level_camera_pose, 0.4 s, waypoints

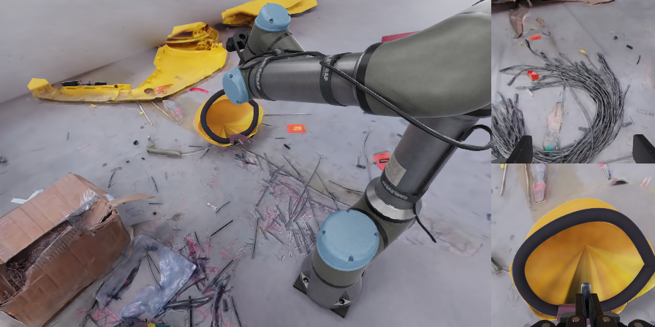R -30 578 831, -29 90 33, 84 8 53, 7. L -565 360 -133, -43 86 28, 57 2 82, 87. Camera 795, -1 73 68, 100 1 0
R493645458471590533584508553007 L359590217457586528557502582087

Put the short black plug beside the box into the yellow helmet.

R489652462471590533584508553000
